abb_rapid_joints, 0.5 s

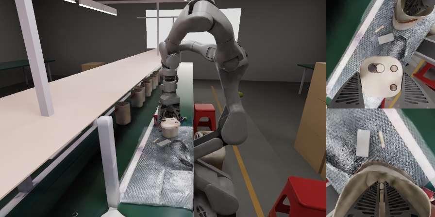R joints 37 -24 -127 -119 142 -43 -41, 320 -47 73, 1 0 -100, 82 -58 1, 11. L joints -83 47 153 -139 -121 58 7, 294 214 215, 0 0 -100, -85 -53 0, 114. Camera 189 1217 665, 13 -93 -34, -99 -14 0
T_ROB_R: MoveAbsJ [37.0,-23.8,-126.8,-119.0,141.8,-42.8,-41.4], vmax, fine, tool0;
T_ROB_R: g_MoveTo 10.7;
T_ROB_L: MoveAbsJ [-83.4,47.1,153.3,-138.6,-120.5,58.1,6.7], vmax, fine, tool0;
T_ROB_L: g_MoveTo 114.0;

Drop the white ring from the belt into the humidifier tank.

T_ROB_R: MoveAbsJ [33.5,-22.7,-127.9,-117.1,138.9,-41.6,-40.7], vmax, fine, tool0;
T_ROB_R: g_MoveTo 9.1;
T_ROB_L: g_MoveTo 109.4;
